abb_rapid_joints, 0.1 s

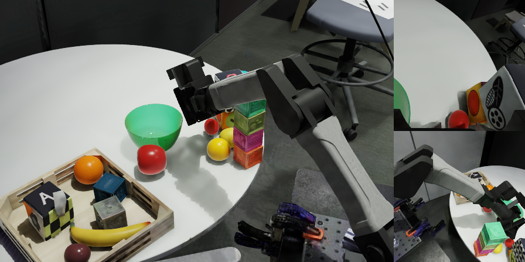R joints -34 144 108 -3 33 0, 453 -417 81, 24 -81 -53, -82 -46 33, 51. Camera 165 562 822, 24 -75 -62, -95 -30 0
MoveAbsJ [-34.0,144.2,107.9,-2.7,32.9,0.4], vmax, fine, tool0;
g_MoveTo 51.3;

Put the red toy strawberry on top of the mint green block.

MoveAbsJ [-35.1,146.7,108.2,0.6,31.5,-1.3], vmax, fine, tool0;
g_MoveTo 51.4;
